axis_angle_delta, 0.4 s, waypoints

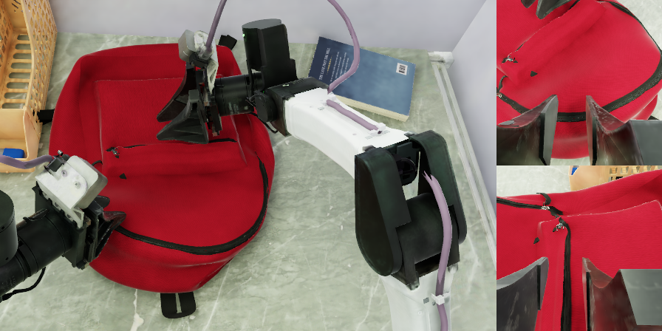R 455 32 117, -8 98 -21, 99 6 -8, 32. L 294 96 143, 71 -64 -30, -67 -74 1, 27. Camera 5 -4 760, 50 -12 -86, -5 -99 12

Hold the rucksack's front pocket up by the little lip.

right position: 0.7 -0.7 1.5; rotation: 0.50 -0.80 0.34 4.2; gripper: 3.3
left position: 0.0 0.0 0.0; rotation: 0.57 -0.36 0.74 0.3; gripper: 2.9
